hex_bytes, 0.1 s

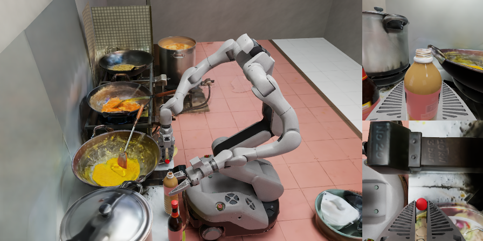R -88 1328 1508, 1 99 -10, -99 0 -10, 27. L -65 1183 1135, -90 25 -35, -36 0 93, 84. Camera 1382, 0 56 83, 100 0 0

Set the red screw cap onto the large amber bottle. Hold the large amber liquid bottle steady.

80177E7967F57EB788FFF7EB7FB75E79E7FE81BA38
